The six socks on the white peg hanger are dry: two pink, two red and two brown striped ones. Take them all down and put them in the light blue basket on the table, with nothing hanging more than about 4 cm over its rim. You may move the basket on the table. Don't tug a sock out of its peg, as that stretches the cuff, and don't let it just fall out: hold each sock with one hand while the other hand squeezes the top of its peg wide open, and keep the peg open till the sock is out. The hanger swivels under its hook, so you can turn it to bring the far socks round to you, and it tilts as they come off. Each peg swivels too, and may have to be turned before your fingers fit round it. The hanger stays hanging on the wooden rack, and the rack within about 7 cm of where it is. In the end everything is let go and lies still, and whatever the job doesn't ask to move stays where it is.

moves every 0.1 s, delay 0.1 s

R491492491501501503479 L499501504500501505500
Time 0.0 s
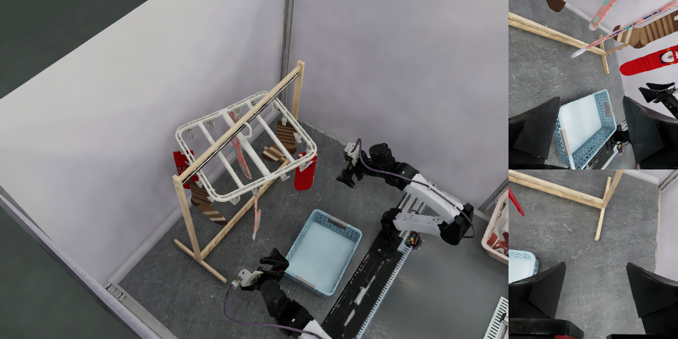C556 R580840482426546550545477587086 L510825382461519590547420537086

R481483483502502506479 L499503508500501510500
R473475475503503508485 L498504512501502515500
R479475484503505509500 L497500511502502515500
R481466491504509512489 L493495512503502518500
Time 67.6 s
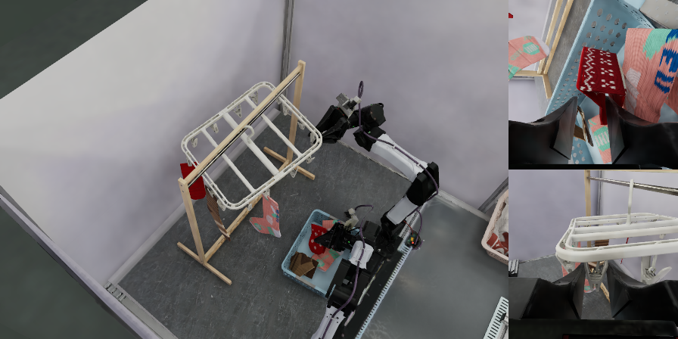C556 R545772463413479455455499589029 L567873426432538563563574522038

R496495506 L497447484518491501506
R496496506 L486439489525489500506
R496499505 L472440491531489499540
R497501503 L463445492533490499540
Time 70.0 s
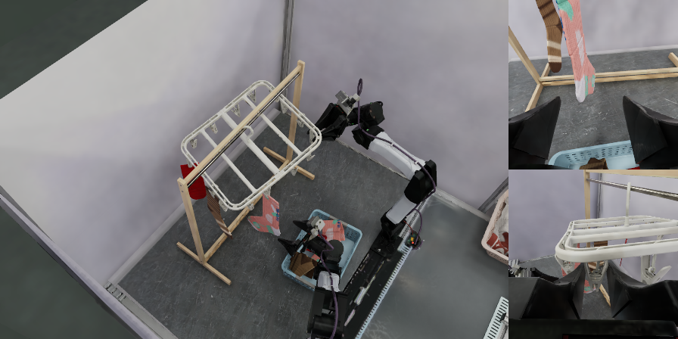C556 R544771465413479455454498589029 L532840417421486560561503579086

L494494492506499499500
L496496493503499499500
L496498493
L496498493
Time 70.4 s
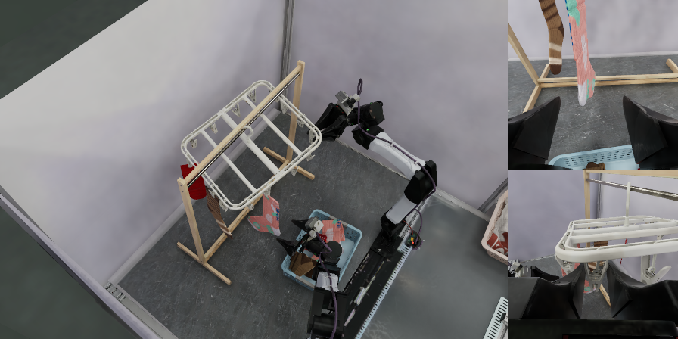C556 R544771465413479455454498589029 L531839416421485560560500580086

L496498493
L496498493
L497499495
L498499497
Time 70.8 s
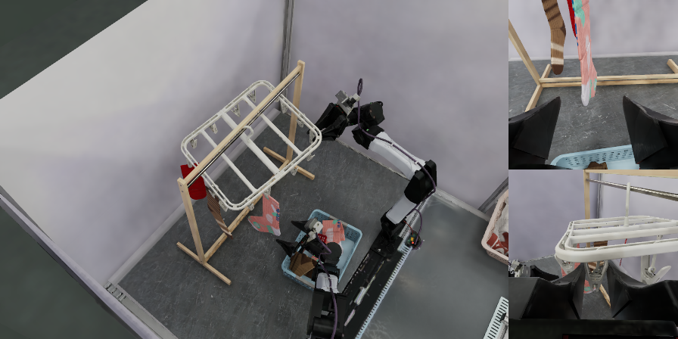C556 R544771465413478455454498589029 L530839415421484559560499580086

hold
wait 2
L495497503
L491495506
L481495515
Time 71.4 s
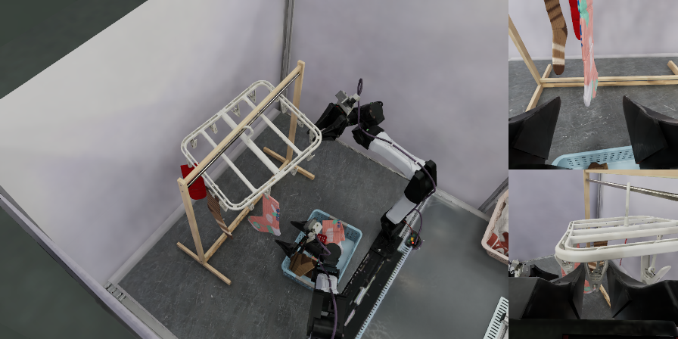C556 R544771465413478455454498589029 L529839414420484558559498580086

L474495524
R500500500500501500514 L472495531
L474500535499504501500
R500501499500500500506 L486508530496505501484
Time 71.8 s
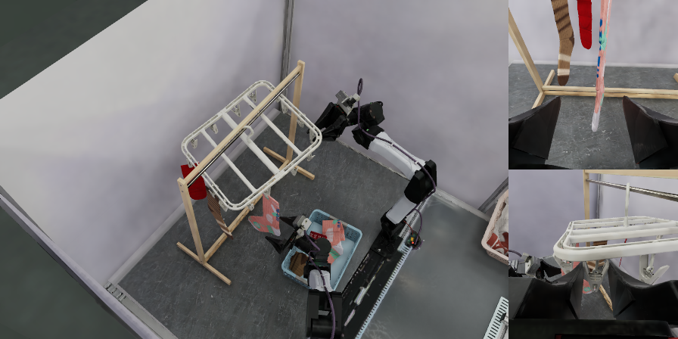C556 R544771465413478455455498589037 L519835417418482555556494582086

R500502499 L495510524495505501484
R505503502500500500513 L502507517496504500473
R510504504500500500515 L504504514497503500483
R524505509500501500511 L503504512497502500471
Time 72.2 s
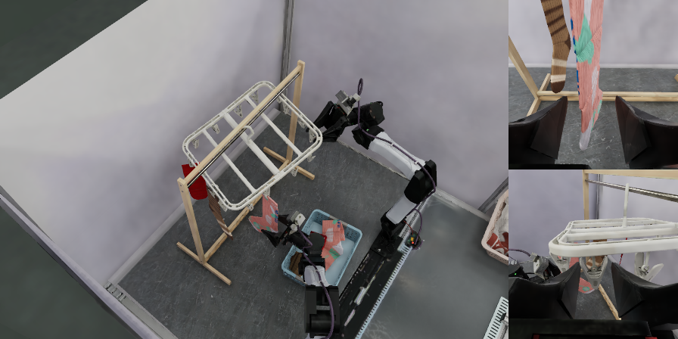C556 R544771466413478456455498589049 L515837421420483557559496581060

R536504510 L502505511497502500482
R532503502 L502505511497502500488
R535504486503502499500 L502504510497501500482
R535508473502507498500 L501504508497501501482
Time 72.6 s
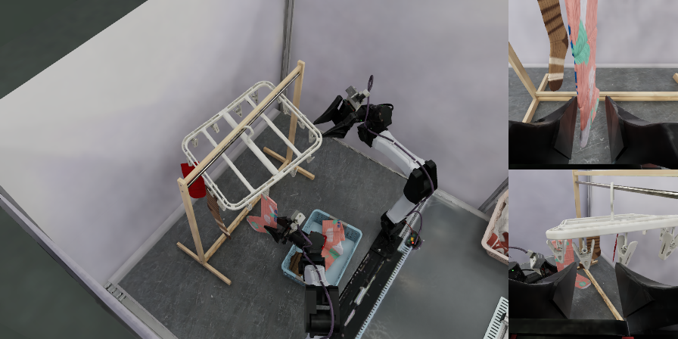C556 R552772473411476462461499592054 L516837423420483558559496580035

R532509472501508497500 L501504505498501501487
R527506468503513498500 L501503502499500501486
R516511470501518498500 L500501500499500500487
R504521486495516496500 L500498500500500500492
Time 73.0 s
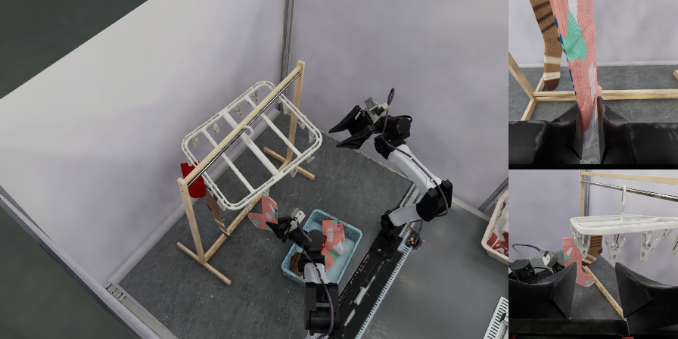C556 R563771462408476469470492595054 L516838424421484559560498580013

R493525486494518495500 L500498500500500500489
R483526487494520495500 L500498501501500500489
R479530491492519494500 L500498501501500500489
R475531491494522493500 L502502505501502500490
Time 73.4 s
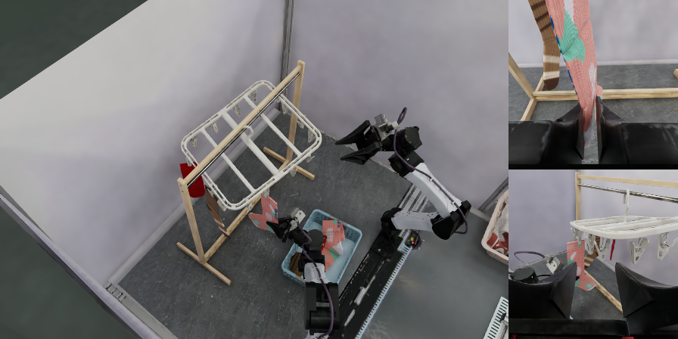C556 R564772450406473480482493598054 L516838425421485559560498580011

R471529495496526494500 L504506508501503500490
R468524490498526495500 L506509511501504500490
R463525493499528494500 L505507509501504500490
R463522499500531495500 L504502505502503500490
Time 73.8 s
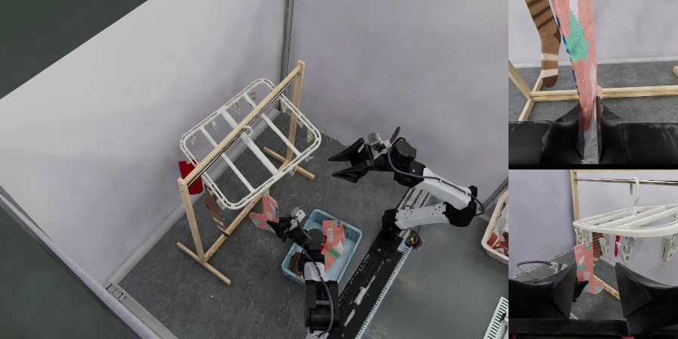C556 R558777439403475493493498600054 L516841427422486561562500579011

R460518499500531497500 L503497503503502500490
R470513505501525499500 L502497501504501500490
R472505503501524502500 L502497501504501499490
R474498497501523505500 L502497501503501499490
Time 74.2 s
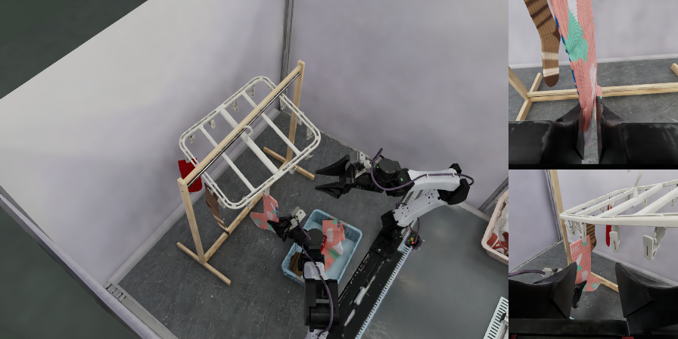C556 R545786435402484514515496599054 L517841427423485562563500578011

R472491485500521508500 L502499501
R467492478500520508500
R466490483499522508500
R470484486498521509500
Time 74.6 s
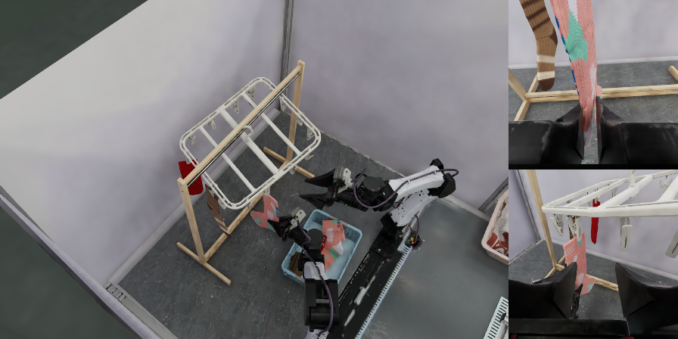C556 R535793430406486533534490593054 L517841428423485563563499577011

R473475490496520512500
R475473493496519513500
R475477494496517512500
R480482493497512510500
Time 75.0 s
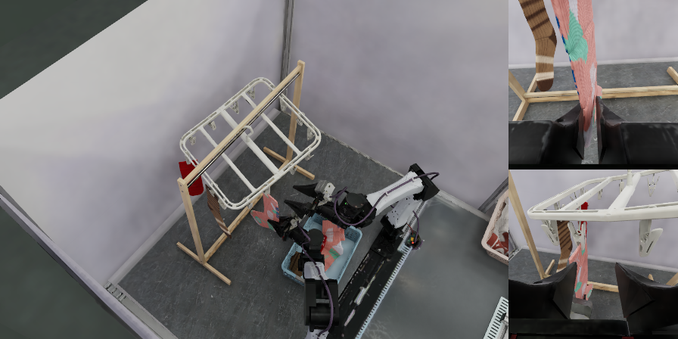C556 R524794428416484552554490584054 L517840428424484562564498577011

R484484494498507508500
R487482495498504508500
R487480495498502508500
R485484494498501507500
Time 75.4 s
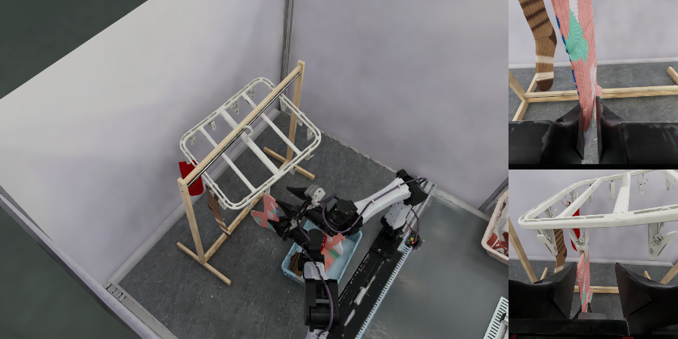C556 R519794428423482562564492577054 L517840428423484562564498577011

R485488494499500506500
R485490494500499505500
R486490494500499505500
R486489494500499505500
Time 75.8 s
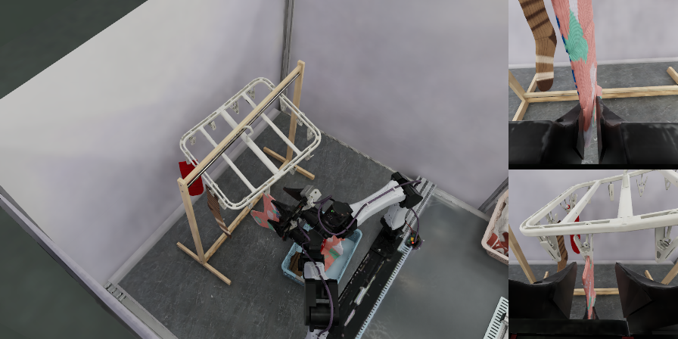C556 R516794427426482565566493575054 L517840428423484562564498577011

R487488495500499505500
R490488496500498505500
R492488496501497505500
R494488496501497505500
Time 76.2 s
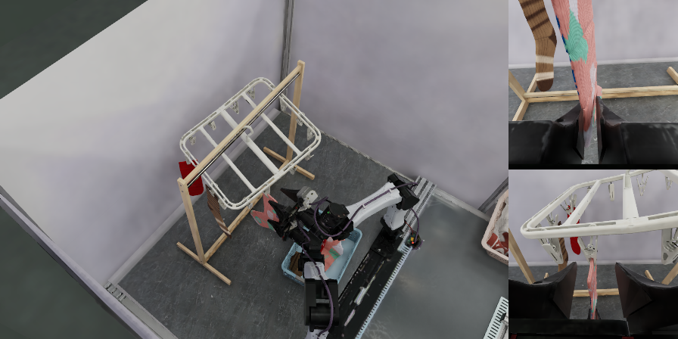C556 R514794427427482566568494573054 L517840428423484562564498577011

R494488495501497505500
R494489495500496504500
R493490495500496504500
R494491495500496504500
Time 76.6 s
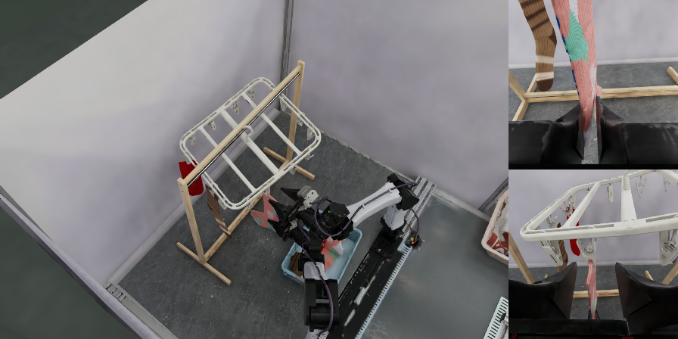C556 R515793427428481566568495573054 L517840428423484562564498577011

R494494495501496503500
R495497495501497502500
R496498496
R498498498
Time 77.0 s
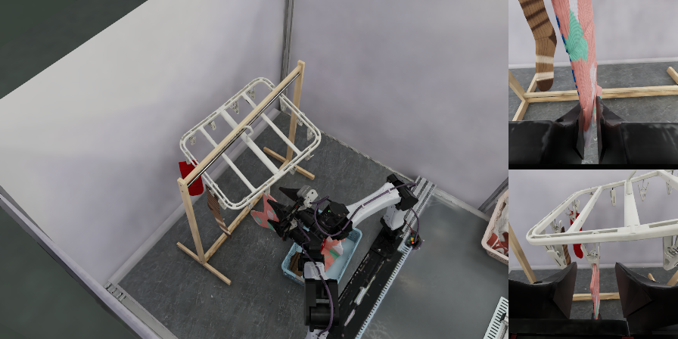C556 R513791426427479565567496574054 L517840428424484562564498577011

R500498499
R501498500
R501499501
hold
